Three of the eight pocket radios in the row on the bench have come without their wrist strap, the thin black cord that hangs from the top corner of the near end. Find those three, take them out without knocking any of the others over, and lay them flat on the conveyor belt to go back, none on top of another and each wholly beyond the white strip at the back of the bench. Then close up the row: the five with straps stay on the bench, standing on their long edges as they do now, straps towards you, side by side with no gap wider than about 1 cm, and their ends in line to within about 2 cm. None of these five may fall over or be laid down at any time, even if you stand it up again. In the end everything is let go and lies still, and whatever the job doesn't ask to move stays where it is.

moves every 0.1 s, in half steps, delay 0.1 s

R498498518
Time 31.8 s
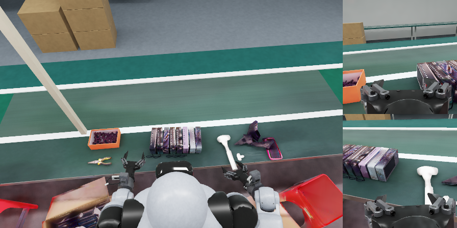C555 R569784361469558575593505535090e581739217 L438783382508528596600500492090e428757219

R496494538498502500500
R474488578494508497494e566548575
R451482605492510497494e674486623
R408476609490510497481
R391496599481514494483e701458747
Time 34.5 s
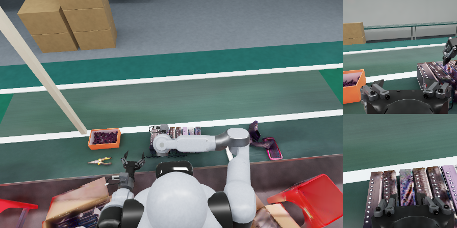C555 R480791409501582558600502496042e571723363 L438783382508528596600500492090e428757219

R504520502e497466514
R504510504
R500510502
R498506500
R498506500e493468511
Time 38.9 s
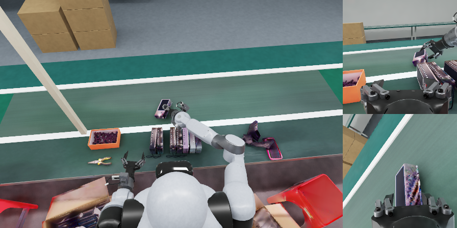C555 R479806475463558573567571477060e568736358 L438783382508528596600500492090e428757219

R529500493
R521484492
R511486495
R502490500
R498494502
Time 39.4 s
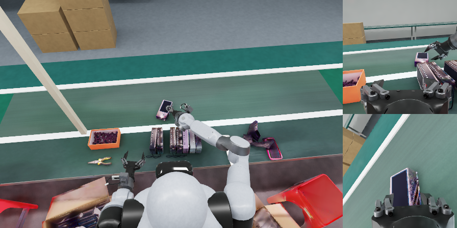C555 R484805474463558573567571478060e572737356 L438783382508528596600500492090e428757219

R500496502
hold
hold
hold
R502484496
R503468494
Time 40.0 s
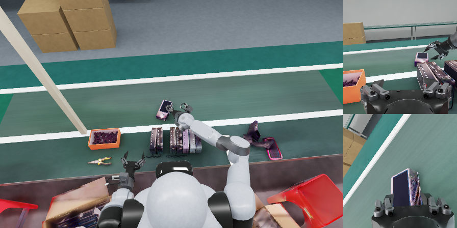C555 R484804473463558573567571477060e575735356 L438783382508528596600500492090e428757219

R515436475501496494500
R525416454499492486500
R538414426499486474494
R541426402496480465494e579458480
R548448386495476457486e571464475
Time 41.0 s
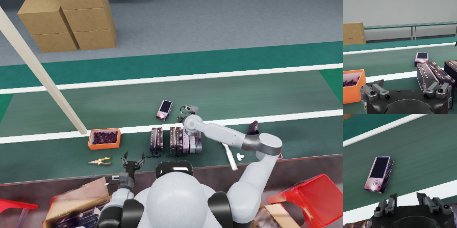C555 R508783434487578561597521494043e601718350 L438783382508528596600500492090e428757219

R554528389495484469500
R545538400496488477500
R532544427495492487500
R519534458
R510518485
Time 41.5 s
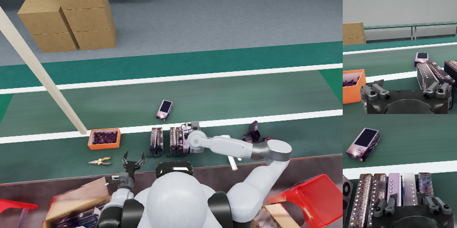C555 R520790411497582558600501504043e608718343 L438783382508528596600500492090e428757219

R503510492
hold
hold
R504506500
R508512501
R510516499
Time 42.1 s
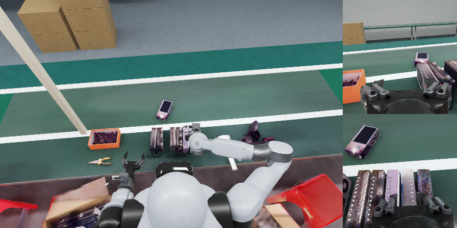C555 R521791410497582558600501504043e610718341 L438783382508528596600500492090e428757219

R506516501
R502514500
R502512500
R500510498
R502510500
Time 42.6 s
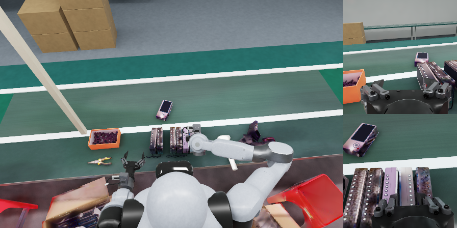C555 R521794410497582557600500504043e610719341 L438783382508528596600500492090e428757219

R500510500
R502512500
R500514500
R500518498
R500514498500498500460
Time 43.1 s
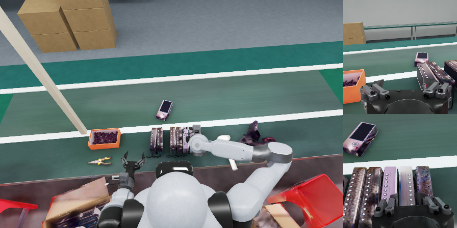C555 R521796411497581558600501504042e610720341 L438783382508528596600500492090e428757219

R502510496500498500460
R502506498500500500468
R502506498498500500468
R502506498498500500468
R502504498
R502504498
R502504498
R502504498
R502504498
R502504498
R502504498
R502504498
R502504498
R502504498
R502504498
R502504498
R502504498
R502488498500504500490
R502474498500506500490
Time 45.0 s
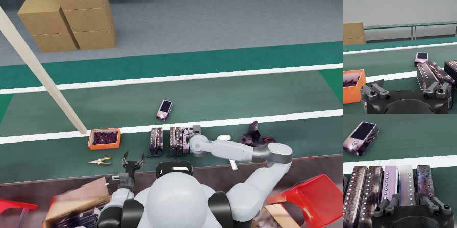C555 R522796410497582558600501504034e610719340 L438783382508528596600500492090e428757219

R500442500
R493414507
R494396515
R494394515
R491402561
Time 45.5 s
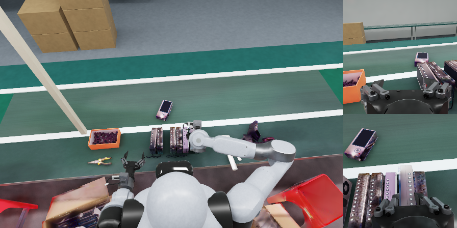C555 R522783409498583556600501502034e610715342 L438783382508528596600500492090e428757219

R487414605
R487442639506510515490
R484466649507516527490
R486494649508520539490
R482504649509522547490
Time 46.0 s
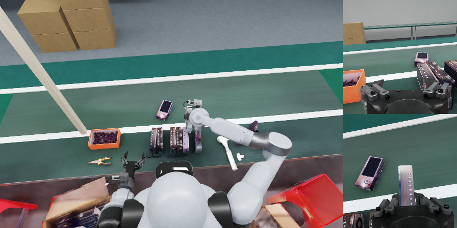C555 R516770440487579559598519496034e603714349 L438783382508528596600500492090e428757219

R485522641509526551490e468566503
R479530637511526551490e455578503
R479558620509524551490
R482576613507524549490
R491594584506520539490
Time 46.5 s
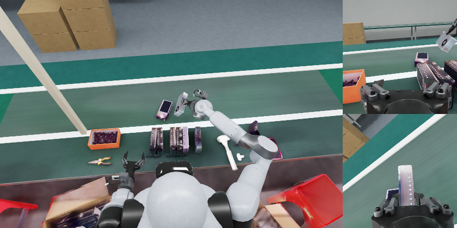C555 R509781472466564569577561482034e594729350 L438783382508528596600500492090e428757219

R496604556505516531490
R503582526502510516490e461556488
R507554513502504504490e471538491
R503520510502502502514
R503510506502500502511
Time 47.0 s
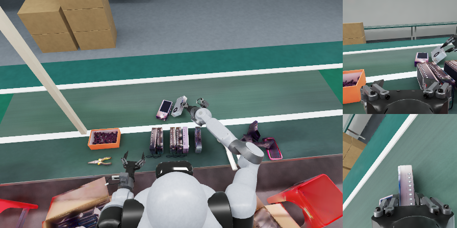C555 R508800478463558573567571478034e585740348 L438783382508528596600500492090e428757219

R508510501502500500528
R510512497500500500522
R512518497500500500515
R512526499500500500505
R521524494
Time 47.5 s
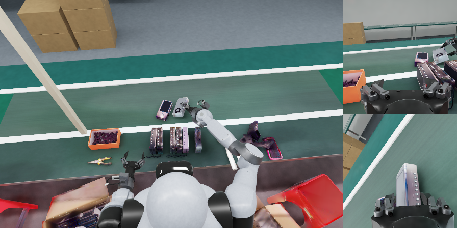C555 R511805478463558573566571477060e585741347 L438783382508528596600500492090e428757219

R525516493
R525496493
R521482494
R508482497
R500488500
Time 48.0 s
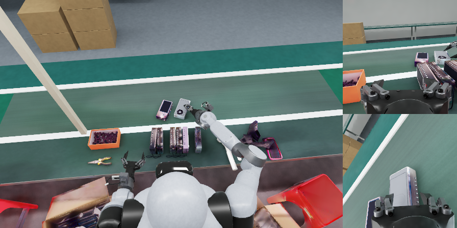C555 R516806476463558573567571477060e588742345 L438783382508528596600500492090e428757219

R496494502
R498496502
R498496502
R498496502
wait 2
R500480496
R501462492
R510426465501496490500
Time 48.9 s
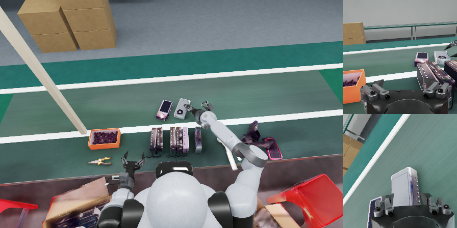C555 R516803475463558572567571477060e591740344 L438783382508528596600500492090e428757219

R515404437498492478500
R514404405498484466496
R509422378495478455500e560466470
R517454361491476449491e550476469
R513464361491474449492
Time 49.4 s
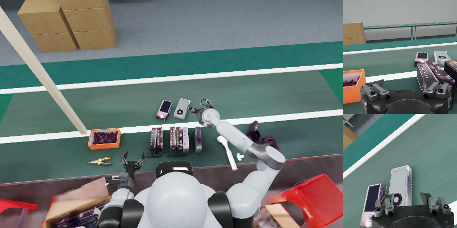C555 R523786454476571566587546482059e604732339 L438783382508528596600500492090e428757219

R521484359494476447493
R521496357493476449500
R519524361492480459500e523500470
R518536373495484469500e522510466
R512544409496490485500
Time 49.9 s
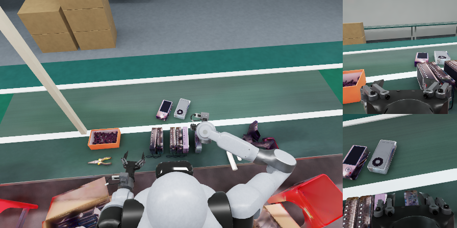C555 R531786417499581559600503498053e612727333 L438783382508528596600500492090e428757219

R506538444498496496500
R505522476
R499512486
hold
hold
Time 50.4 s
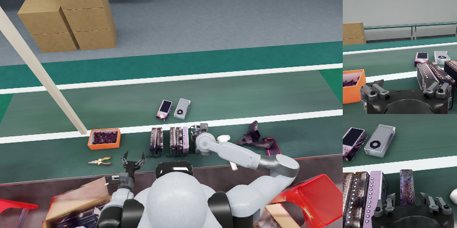C555 R531791410500581558600501500053e615729329 L438783382508528596600500492090e428757219

hold
R502510498
R504518498
R504526496
R504526498
R502524498
R500524498
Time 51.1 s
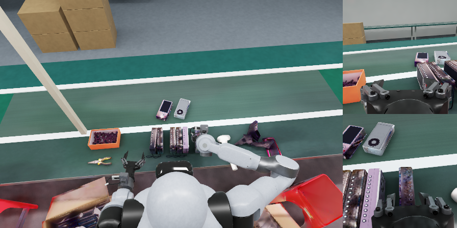C555 R532795410499581558600501500053e615729328 L438783382508528596600500492090e428757219

R500516498498502500460
R500508498498502500460
R500502500500500500460
R500502500500500500468
R500502500500500500468
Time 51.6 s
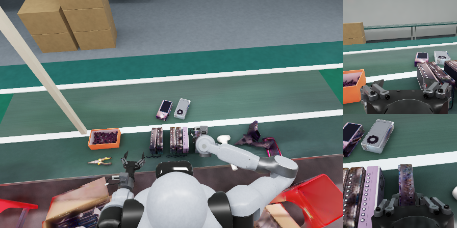C555 R532797410500581558600501499034e614730328 L438783382508528596600500492090e428757219

R500502500500500500468
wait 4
R500486500
R500470500
R500438500
R499414506
R497398512
